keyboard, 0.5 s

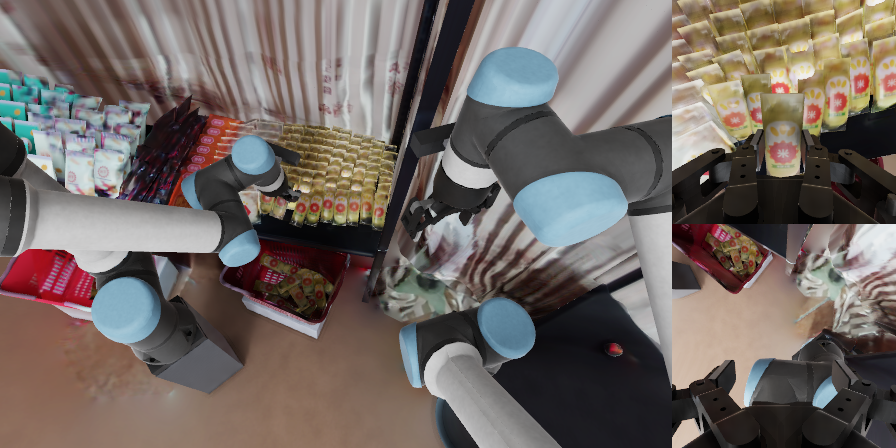R 185 521 294, 1 100 -3, 94 0 33, 85. L -127 821 557, 8 95 30, 93 4 -37, 32. Camera 1397, 2 87 50, 100 -2 0

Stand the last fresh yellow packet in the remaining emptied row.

L> d5 f35 w23 k1 q3 x1
